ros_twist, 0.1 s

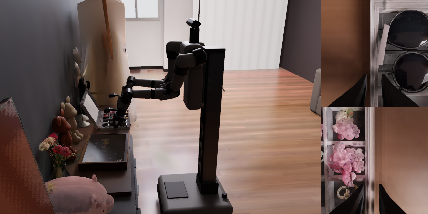R 523 -314 23, 41 0 -91, -1 -100 0, 20. L 536 2 28, 38 0 -93, 0 -100 0, 19. Base. Camera 440 1913 853, -10 -93 -34, -99 11 0

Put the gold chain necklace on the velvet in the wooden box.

right_twist: {linear: {x: -0.007, y: 0.005, z: 0.027}, angular: {x: 0.01, y: 0.04, z: -0.02}}
right_gripper: {position: 0.020}
left_twist: {linear: {x: -0.001, y: 0.002, z: 0.020}, angular: {x: 0.00, y: 0.00, z: 0.00}}
left_gripper: {position: 0.020}
cmd_vel: {linear: {x: 0.000, y: 0.000}, angular: {z: 0.00}}
